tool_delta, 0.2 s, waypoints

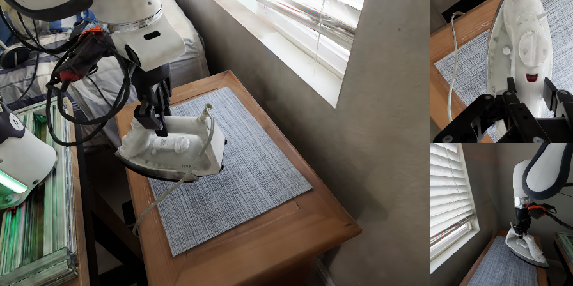R -147 347 373, -6 100 1, 12 0 99, 35. Camera 538, -10 74 66, 99 13 0

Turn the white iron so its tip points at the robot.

R500494469501494499465
